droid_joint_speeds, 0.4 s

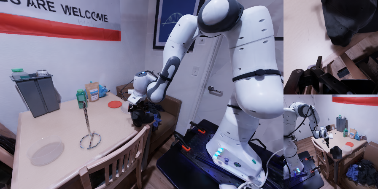R joints 15 25 0 -134 -35 163 -100, 516 152 146, 19 -12 -98, -52 -85 0, 88. Camera 7 574 620, 68 -60 -42, -64 -77 6

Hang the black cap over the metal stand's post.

[0.05, 0.16, -0.09, 0.07, -0.06, 0.10, 0.04, 0.00]
